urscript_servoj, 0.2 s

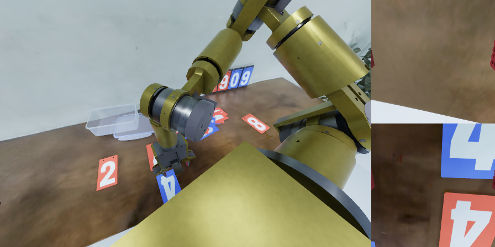R joints 28 94 -1 -111 -65 -82 123, 230 -115 72, 3 -6 -100, 19 98 -5, 83. L joints -143 -81 108 -106 -41 150 -42, 439 437 105, 0 0 -100, -1 -100 0, 83. Torso joints 322. Base. Head -35 48. Camera 51 -34 557, 54 -38 -75, -59 -81 -1
servoj([0.4833, 1.6391, -0.0159, -1.9391, -1.1342, -1.4248, 2.1464]) # right
rq_move(0) # right
servoj([-2.4887, -1.4208, 1.8863, -1.8515, -0.7230, 2.6173, -0.7273]) # left
rq_move(0) # left
set_torso([0.322])
set_base([0.000, 0.000, 0.0000])
set_head([-0.6104, 0.8343])

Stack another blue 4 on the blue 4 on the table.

servoj([0.5310, 1.5462, 0.0059, -1.9543, -1.0816, -1.5061, 2.0742]) # right
set_base([0.000, 0.000, -0.0004])
set_head([-0.6075, 0.8334])
